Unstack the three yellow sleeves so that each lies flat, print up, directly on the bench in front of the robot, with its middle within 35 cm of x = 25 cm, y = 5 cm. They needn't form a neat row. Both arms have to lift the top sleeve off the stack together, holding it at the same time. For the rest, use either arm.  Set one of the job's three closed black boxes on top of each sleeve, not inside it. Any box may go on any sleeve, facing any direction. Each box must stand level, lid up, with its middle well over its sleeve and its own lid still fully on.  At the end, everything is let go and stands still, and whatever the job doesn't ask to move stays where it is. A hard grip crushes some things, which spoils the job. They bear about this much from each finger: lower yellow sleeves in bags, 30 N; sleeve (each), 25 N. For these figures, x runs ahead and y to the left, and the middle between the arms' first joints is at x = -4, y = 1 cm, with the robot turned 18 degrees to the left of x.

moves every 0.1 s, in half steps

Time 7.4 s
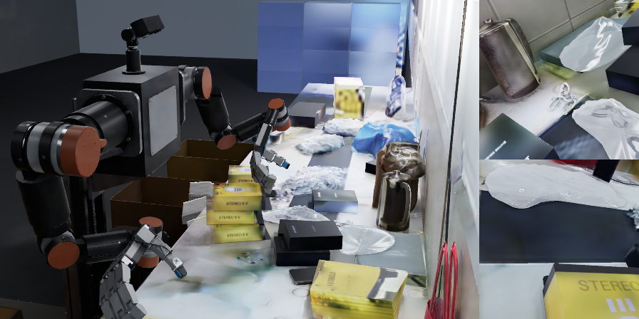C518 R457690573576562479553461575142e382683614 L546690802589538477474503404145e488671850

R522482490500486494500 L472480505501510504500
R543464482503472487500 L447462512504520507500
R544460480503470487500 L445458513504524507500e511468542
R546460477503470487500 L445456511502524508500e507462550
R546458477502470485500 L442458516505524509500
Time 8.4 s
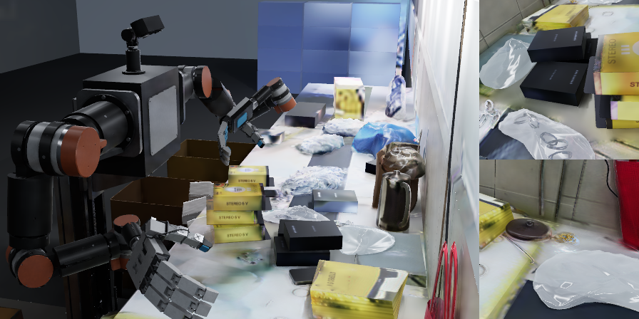C518 R482669563587539530493450586142e374681584 L515668808565553446436501423144e493655866

R545460475501470487500 L441458512504524507500e502442545
R546460477503472487500e488478441 L443458511504522507500e499430552
R523476486500484494500e493490473 L468478511505512505500
R500494494 L495496503
hold
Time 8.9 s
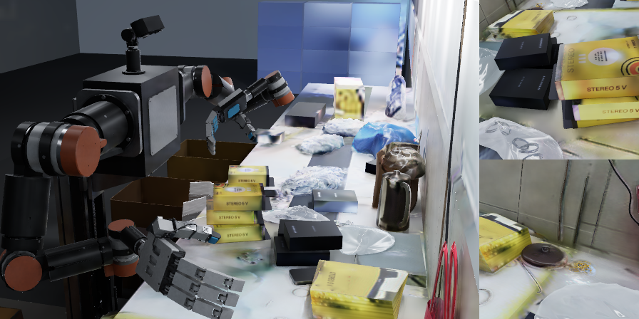C518 R489663559583533544476450583142e372678574 L506662810556557440427500432144e493645873

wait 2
L503502495499496502500e501502498
L513504480498488509500e502506493
L525506460500476515500e508510485
L532510442501468520500e511516478
L538514427501462529500e515516471
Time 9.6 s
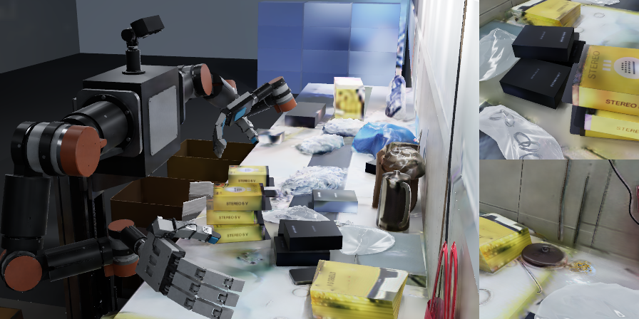C518 R489663559583533544476450583142e372678574 L512664800559566454445491417144e495648869

L542518418503458532500e518518466
L543524412506458536500e521516461
L541528406510460539500e525512456
L537532405514462538500e529506455
L528534405515466533500e527504455
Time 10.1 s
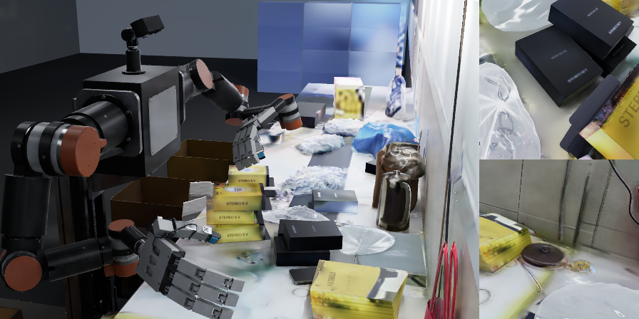C518 R489663559583533544476450583142e372678574 L523672774544589484488488401144e501651858

L522536411517468531500e528500457
L518536421517472526500e526496460
L513534432516478521500e526494464
L508528446514482513500e519492472
L504522462511488510500e515492479
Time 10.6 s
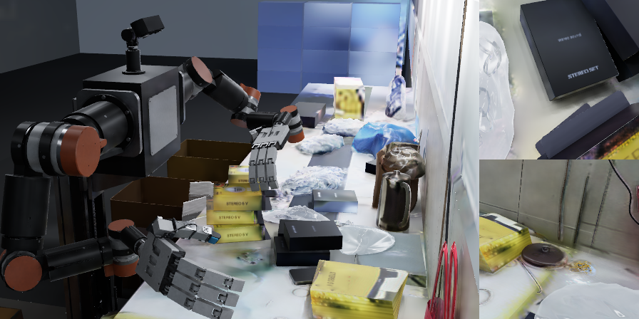C518 R489663559583533544476450583142e372678574 L527681756525597507512504401144e507650849

L503512479505494505500e509496487
L502504491e503498495
hold
hold
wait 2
R505498503501498498500e504502501
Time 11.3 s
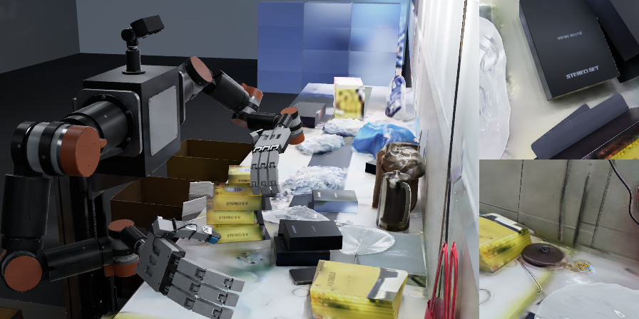C518 R489663559583533544476450583142e372678574 L527682754524597509514505401144e508649847

R520488513504494493500e513504501
R538474527507486488500e524506498
R554460539512478482500e531506494
R563446549515472477500e541506491
R566430561517466473500e547506489
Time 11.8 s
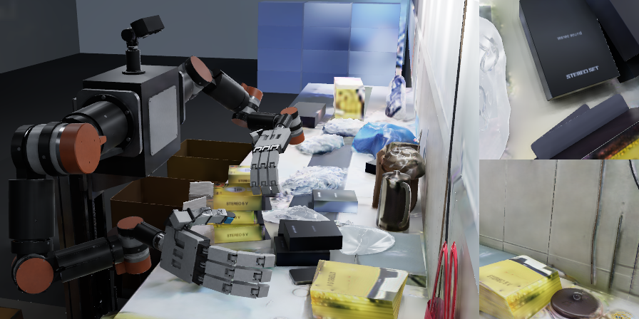C518 R503652570576513564451447569142e381679572 L527682754524597509514505401144e508649847

R564416570521460470500e555504489
R560402577523456469500e561502488
R551388582524454467500e569498488
R536376586526450464500e571494487
R517370587524446467500e571490487
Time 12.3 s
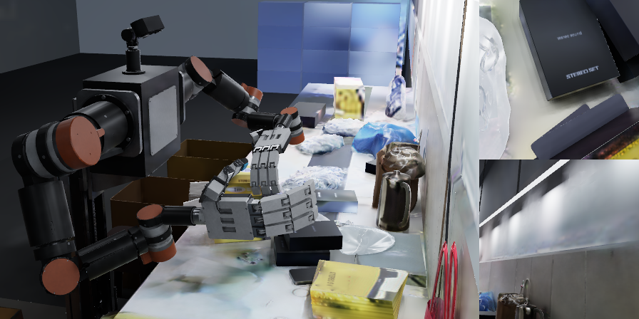C518 R516622594536474590412458523142e398678569 L527682754524597509514505401144e508649847

R500364583525444469500e571486487
R483364577525444469500e571482487
R467366569521444470500e569478486
R452376561517444473500e563476487
R443386551517446477500e557474489
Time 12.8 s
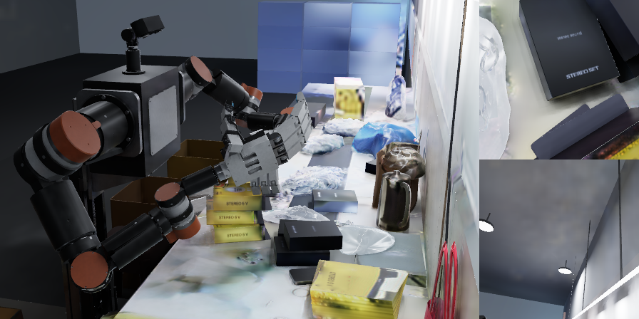C518 R507586613475452584408486464142e416673565 L527682754524597509514505401144e508649847

R439400541513450480500e553474490
R437412534511454480500e545474492
R444430523508462485500e538476494
R453446517503470489500e529480494
R463462510502478491500e522484496
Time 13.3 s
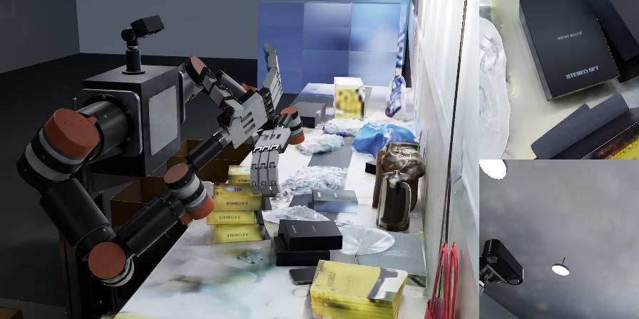C518 R493567621440452564426501432142e426667563 L527682754524597509514505401144e508649847

R478480504503488495500e511494501
R494492502e504498501
hold
hold
hold
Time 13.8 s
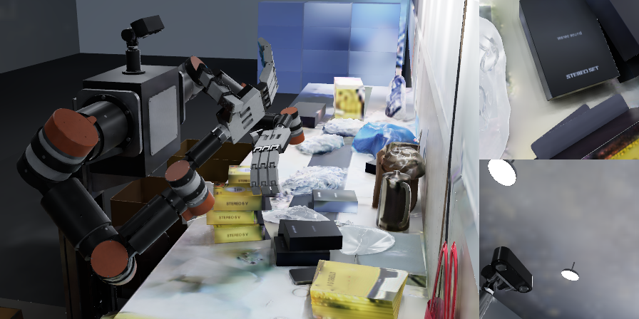C518 R490564621436452560430504429142e428666564 L527682754524597509514505401144e508649847

hold
R501500504501498502500e502498499
R504502515504486507500e505498503
R508506531510472516500e513498511
R514510546516462523500e519496518
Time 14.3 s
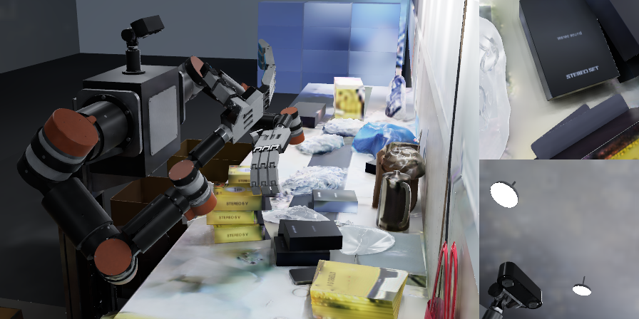C518 R491564624433445550439503421142e429666565 L527682754524597509514505401144e508649847

R521514561518452530500e525494522
R528518573522440542500e529490523
R535530590521436546500e533488530
R541542605522434552500e535488536
R544554619521430563500e535486538
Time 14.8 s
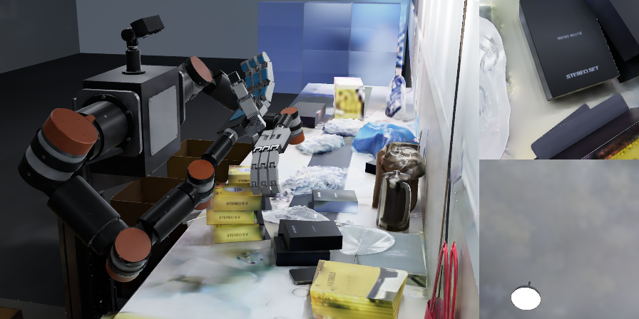C518 R502573650457410492498510401141e439663574 L527682754524597509514505401144e508649847

R543572637519428570500e536484542
R539592651513432573500e535484546
R529612660509436578500e534484549
R515630664505440579500e530482550
R501646663500444583500e529482552
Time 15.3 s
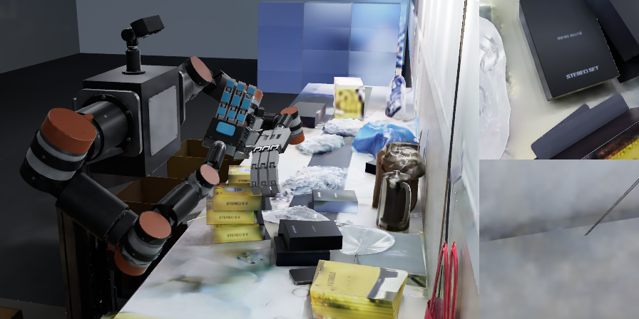C518 R510600688535409477538536415141e447659585 L527682754524597509514505401144e508649847

R484658656493452581500e526482551
R467666639490460577500e522482550
R458670621487466574500e517484549
R450664600485472568500e514484546
R448654576483480560500e511486542
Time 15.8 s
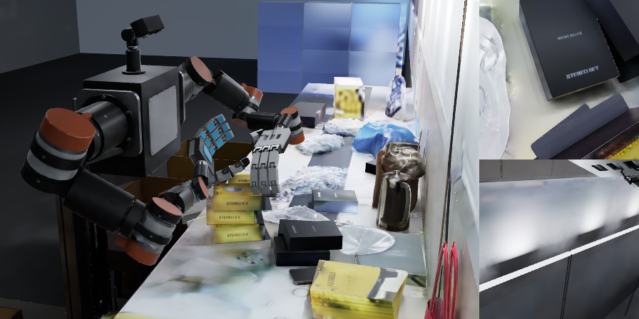C518 R500651726594467510529558424141e453654600 L527682754524597509514505401144e508649847

R449638555483484552500e509488535
R455618539485488543500e506490531
R463594524486494533500e505492526
R473566514490496523500e503494518
R484538509495496514500e503496510
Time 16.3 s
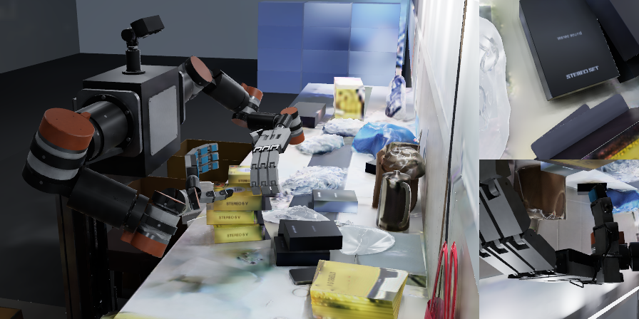C518 R490677734598503520515556419140e455652607 L527682754524597509514505401144e508649847

R495512503e501498504
hold
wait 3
L490506501
L482514501502498499500
L479518499
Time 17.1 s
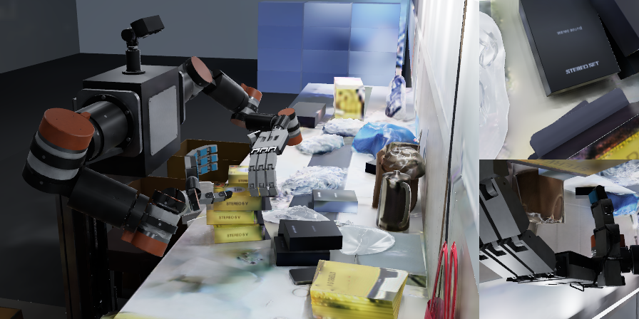C518 R490678735598503521515556419140e455652607 L525684754524597510515506401144e507650849

L485514500
Re489514497 L494518502
Re489516497 L498526501
L500528500
L500524500
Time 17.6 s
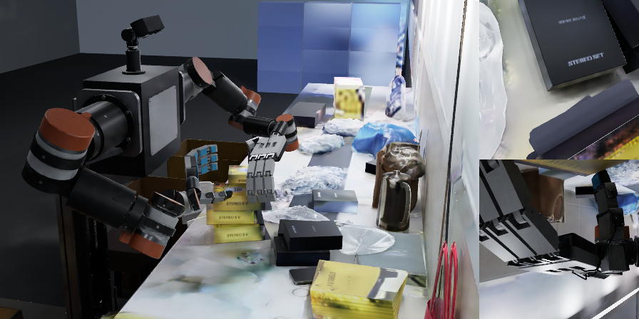C518 R490678735598503521515556419141e454653607 L524690754524596510515506401144e505653849

L497522497501500502492
L497526495501500502492
L499516496
L499504498500500500477
Re493510498 L500500500500500500477
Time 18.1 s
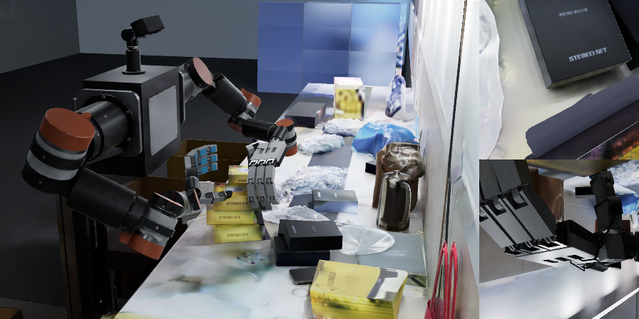C518 R490678735598503521515556419141e453653607 L524694753524597510515506401116e504655847

Re493510498 L498500501500500500505
L500500500500500500505
hold
hold
hold
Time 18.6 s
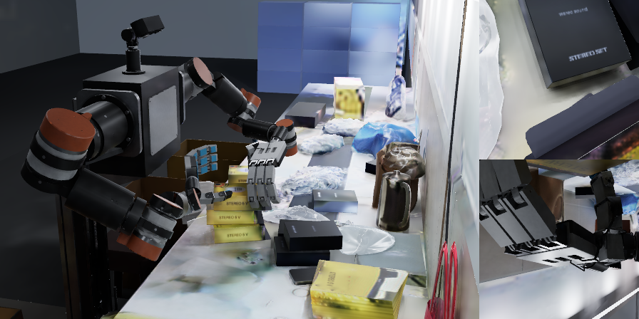C518 R490678735598503521515556419141e453654607 L524694753524597510515506401113e504655848

L496500507500490500500
L494502516500480500500
R499504496 L493504519500478500500
R496508493 L493502519500478500500
R497518495 L495502512500488500500
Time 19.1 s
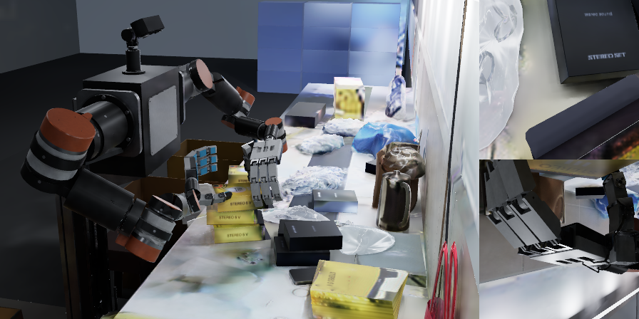C518 R490679734598503521515556419141e452655606 L522694756522597513531506405113e498654857

R499526498 L497502503
R500528500
R498526501
R498526501
R500520500e487516506
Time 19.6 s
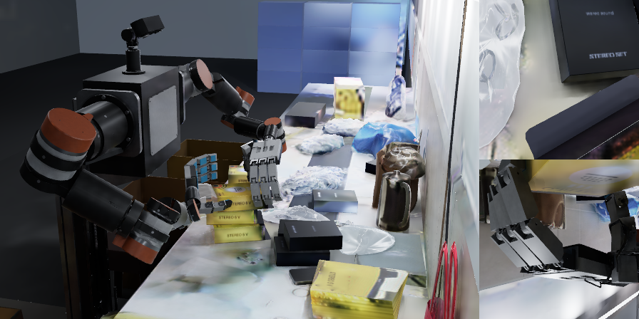C518 R490686733598503521515556419141e450657608 L522694756522597513532506406113e497654858

R499520504500500500493e486516508
R498524507500502500493
R497516505
R499504502500500500473
R500500500500498500473
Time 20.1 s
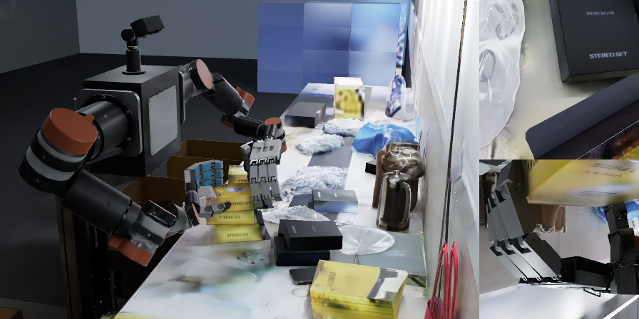C518 R489690734598504520515556418104e448660610 L522694756522597513532506406114e497654858

R500500500500498500505
hold
hold
hold
R500494500 L500494500
R500488500 L500486500
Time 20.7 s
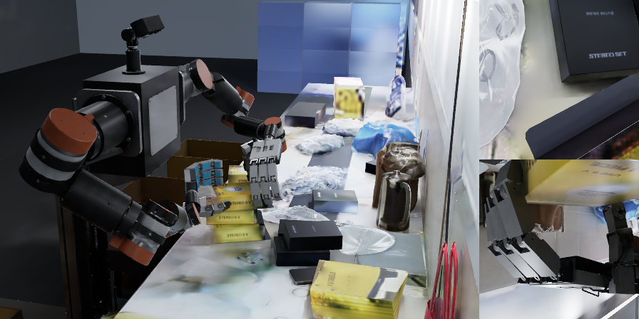C518 R489690734598503521515556419104e448659610 L522694757522597514532506406113e498654858

R500466494 L503466495e519476503
R503448489 L504448491e527468501
R509452473 L509450473
R513460455 L515460455
R517464448 L515462448
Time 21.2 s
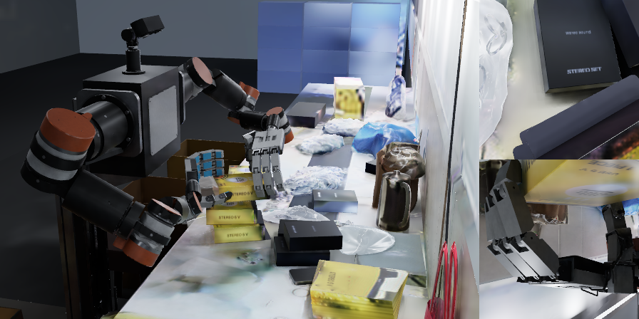C518 R491678727598504521515556419104e452655600 L524682749521597514533506406113e505649853

R517466448 L515464448
R517466448e504486447 L515464448
R517466448e502486448 L515462448
R516466446 L515462446
R515466446 L515464446
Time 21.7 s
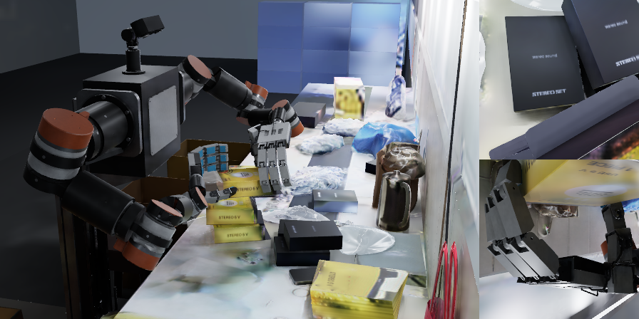C518 R495668713598504521515556419105e454650585 L528672735521597514533506406113e514646840

R517466448 L513464449
R517466448 L513464447
R515466446 L513464447
R515466446e489484453 L513462449
R517466448e486488456 L515462448
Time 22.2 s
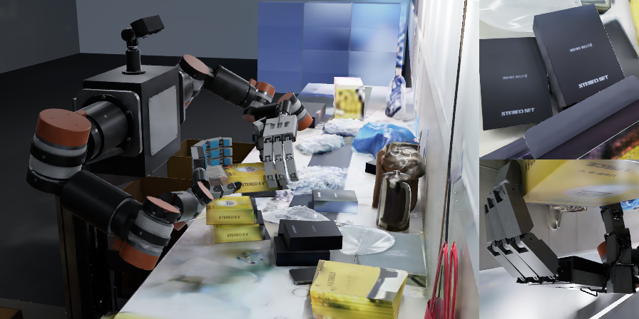C518 R499659699598504521515556419105e454642572 L532663721522597514533506406113e520640826

R519466447 L513464447
R511480470 L506480469
R504496493 L500494494
hold
hold
hold
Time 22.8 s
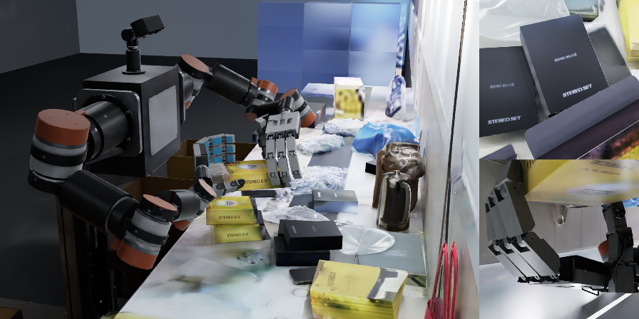C518 R500655693598503521515556419105e453639568 L533659716522597514532506406113e521638820

R500502500500500500536
R500500500500500500536
R500500500500500500514
hold
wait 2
R499502502492502494500
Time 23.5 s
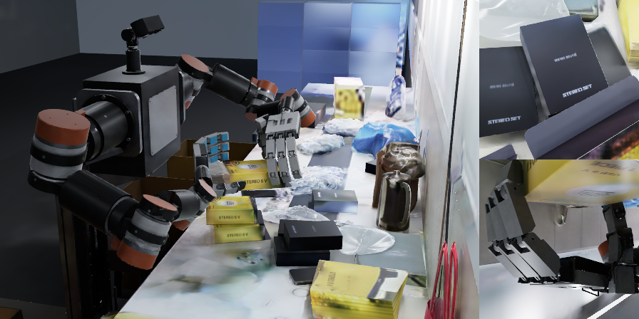C518 R500656693598503520516555418138e453639568 L533659716522597513532506406113e521638820

R499502502487502489500
R497500503492500492500
R499500504491500490500e499506504
R499502504486500487500e502504506
R499500502491502490500
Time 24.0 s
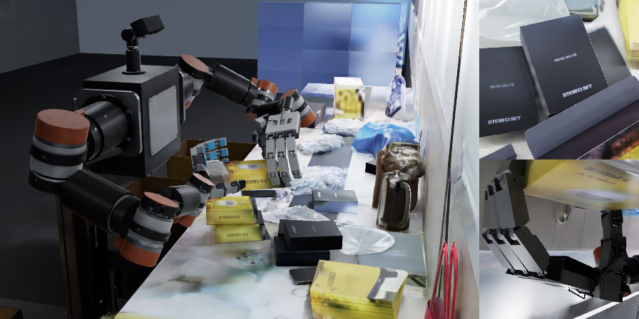C518 R500656694598496520520544412139e454638568 L533659716522597513532506406113e521638820

R499498502491502490500
R497500505487500489500
R499500504491500490500
R501498504497500495494
R497500505500500500494
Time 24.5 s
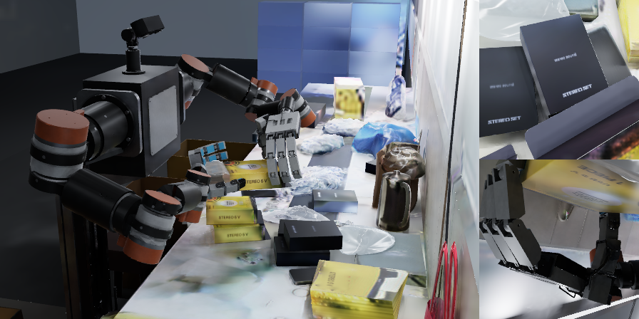C518 R500656695598490519522536409136e455637569 L533659716522597513532506406113e521638820

R499498504
R499500502500500500473
R501500502500500500472
hold
hold
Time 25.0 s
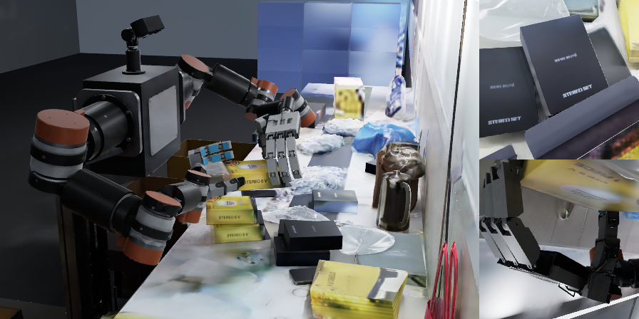C518 R500656696598490519522536409109e455638570 L533659716522597514532506406113e521638820

hold
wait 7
R496506509 L498506509
R495512518 L495514520
R493514521 L494516522
R493514521 L494516522
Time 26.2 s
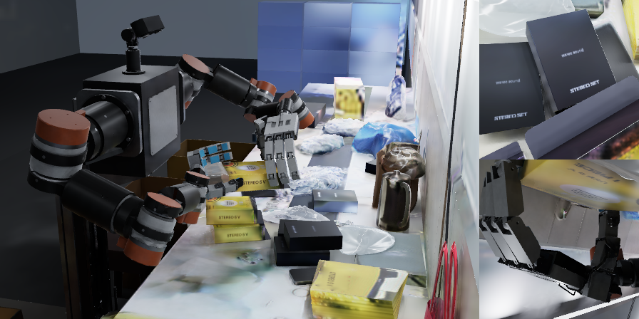C518 R498659699598489519522536409109e455640573 L532662719522597513532506406113e520640824

R495512518 L496514518
R495512518 L496514518
R493514521 L493514521
R494516522 L494516522
R494516522 L496516522e490518515
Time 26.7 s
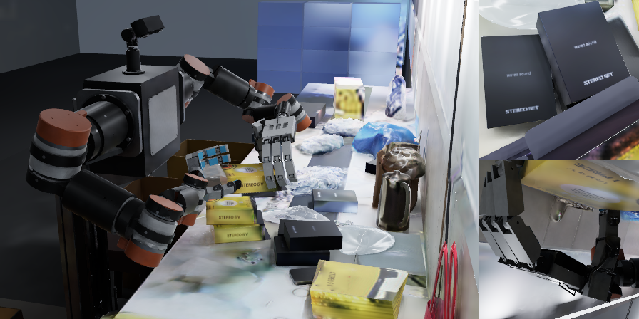C518 R497662705598489519522536409109e455644578 L531665725522597513532506406113e518642830

R495512518 L496512518e490514511
R495512518 L495512518
R493514521 L493516521
R494516522 L494516522
R494516522 L496516522
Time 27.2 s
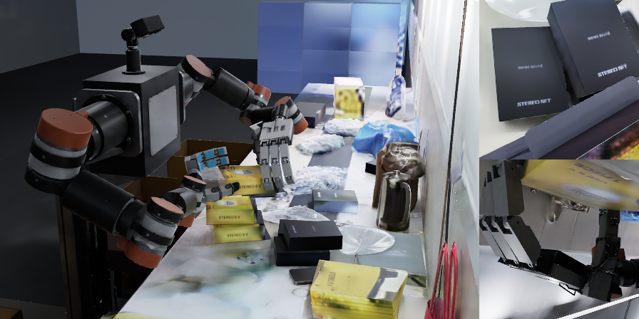C518 R496666710598490519522536409109e455647583 L529669730522597513532506406113e516645835

R495512518 L496514518
R495512518 L495512518
R493514521 L493514521
R494516522 L494516522
R494516522 L494516522
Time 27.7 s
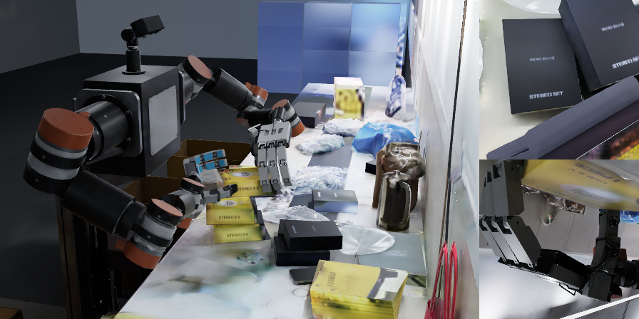C518 R494670716598490519522536409109e454651589 L528673736522597513532506406113e513647840

R495512518 L495512518
R495512518 L496512518
R493514521 L495516520
R494516522 L494516522
R494516522 L494516522
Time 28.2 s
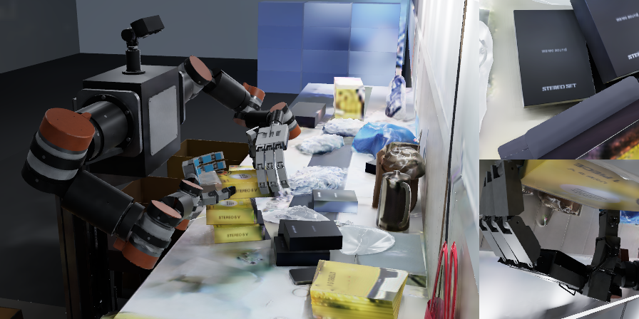C518 R493674721598489519522536409109e453654594 L526677741522597513532506406113e510649846

R495512518 L495512518500502500500
R495512518 L495512518
R493514521 L493516521
R494516522 L494516522
R494516522 L494516522
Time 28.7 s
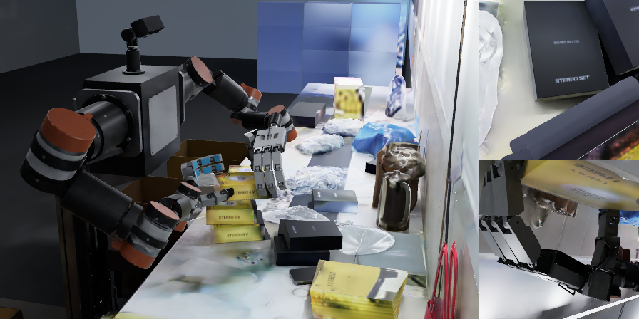C518 R491677726598489519522536409108e451657600 L525680746523597513531505405113e507650850

R495512518 L495512518
R495512518 L495512518
R495514520 L495516520
R495514518 L495516520
R495514518 L495514518e493492519
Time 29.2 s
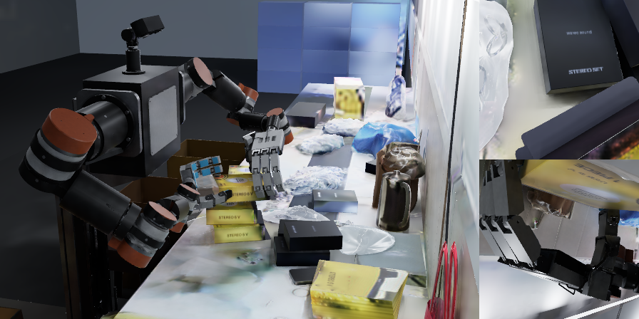C518 R490681731598489519522536409109e448659605 L524684752522597513531505405113e503651855

R494512516 L494512516e495490518
R495508512 L495508512
R498510507 L498510507
R500514506 L498514507
R498514507 L498514507
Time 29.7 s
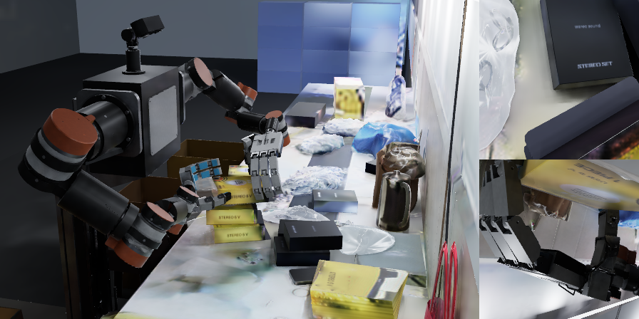C518 R489684734598489519522536409108e446661608 L523687754523597513532505405113e501650858

R497512505 L497512505
R499510504 L497510505
R499510504 L499510504
R499508504 L499510504
R499508502 L497508505
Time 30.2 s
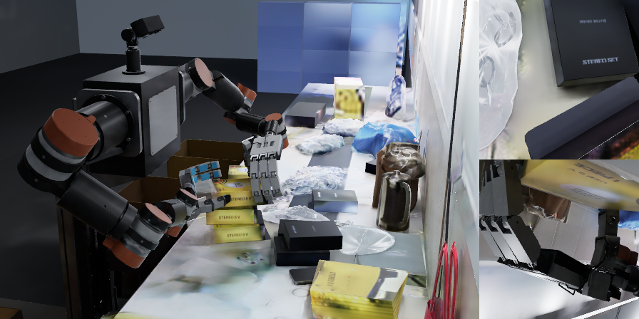C518 R488687736598489519522536409108e445663610 L522690756522597513531506405113e500651858

R499508502 L499506502
R499508502 L499506502
R501506502 L499506502
R501504502 L501506502
R500504500 L500504500e503492503
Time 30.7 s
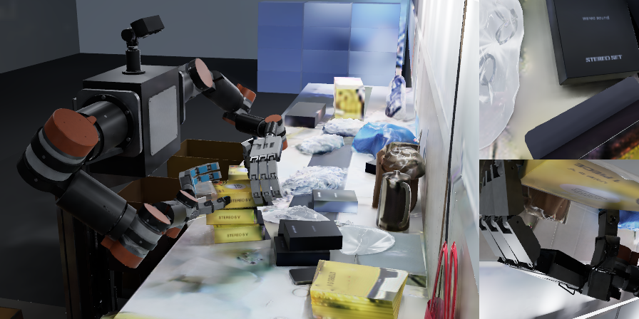C518 R488688736598490519522536409108e444664611 L522691756522597513532506405113e499651859

R500506500 L498504501e505492503
R500506500 L498506501
R500506500 L500506500
R500504500 L500504500
R500504500 L500504500
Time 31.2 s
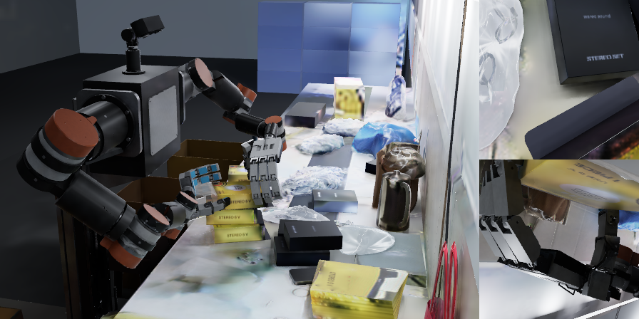C518 R488689736598489519522536409108e443664611 L522692756522597513532506405113e499651859

R500506500 L500506500
R500506500 L498506501
R500504500 L498504501
R500504500 L500504500
R500504500
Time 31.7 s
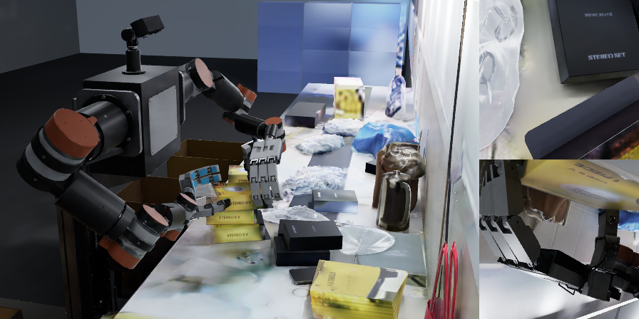C518 R488691736598489519522536409108e442665612 L522694756522597513532506405113e499651859

hold
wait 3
R500504500 L500504500
R500504500 L500506500
R500502500
hold
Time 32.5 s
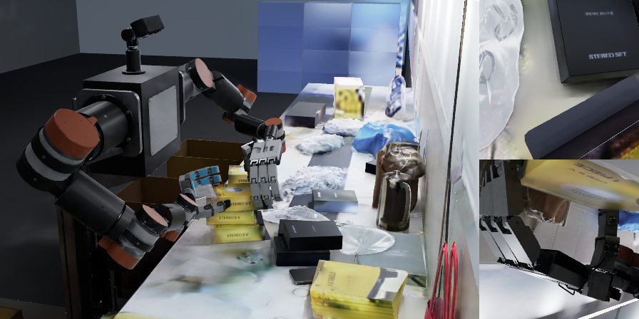C518 R488691736598490519522536409108e442665612 L522694756522597513532506405113e499651859

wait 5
R500494500 L500494500
R500486500 L500486500
R502466493 L501466496
R503448489 L503448489
R509452473 L509452473
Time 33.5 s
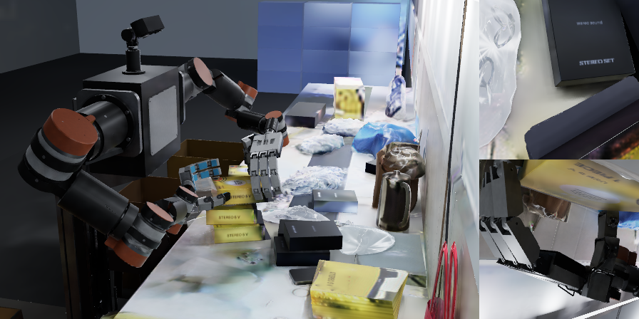C518 R489683734598490519522536409108e447661608 L523686754522597513532506405113e502648858

R513460455 L513460457
R515464448 L516462450
R517466448 L515464448
R517466448 L515464448
R517464448 L515464448
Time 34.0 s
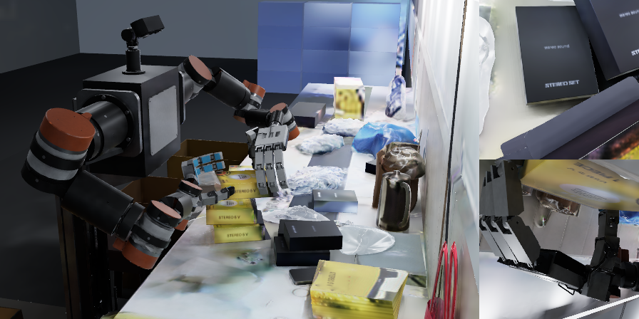C518 R492673721598490519522536409108e453654594 L526676741522597513532506405114e511646846

R517464448 L515464446
R515466446 L515464446
R515466446 L515464448
R517464448 L515464448
R517464448 L515464448
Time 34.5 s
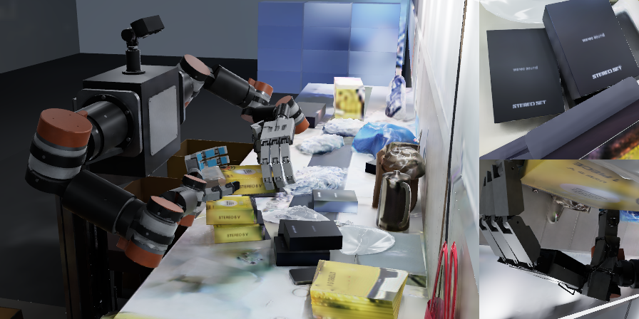C518 R496663706598490519522536409108e455645580 L530667726522597513532506405114e518641832

R515466448 L513464447
R515466448 L513464447
R515464446 L515464448
R508480469 L509478471
R504496493 L502494493
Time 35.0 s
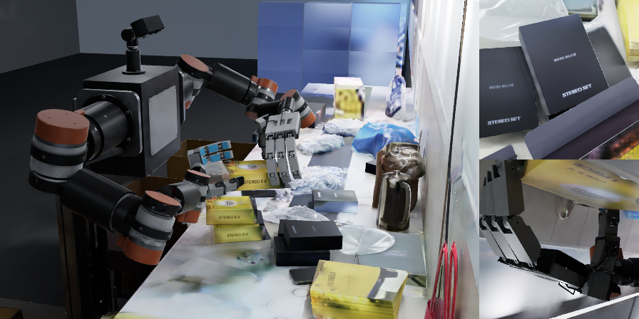C518 R499656695598489519522536409108e455638570 L533659716522597513531506405114e522636820

hold
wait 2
R501500498500498500529
R502500493500498500529
R501500496500500500518
R499500498500500500510
